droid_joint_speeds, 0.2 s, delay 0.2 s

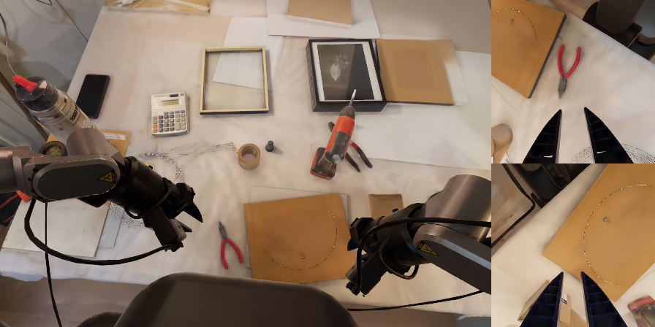R joints -89 -104 88 -138 80 -65 1, 226 -270 99, -6 12 -99, 63 77 5, 23. L joints 82 137 78 -125 -58 -45 6, 257 109 94, -16 -48 -86, -67 69 -26, 30. Camera 135 -27 752, 40 4 -92, 9 -100 0

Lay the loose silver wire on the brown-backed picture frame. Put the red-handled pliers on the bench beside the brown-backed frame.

[-0.02, -0.28, 0.00, 0.18, -0.27, -0.06, -0.30, 0.70, 0.04, -0.60, 0.00, -0.15, 0.23, -0.01, 0.06, 0.66]
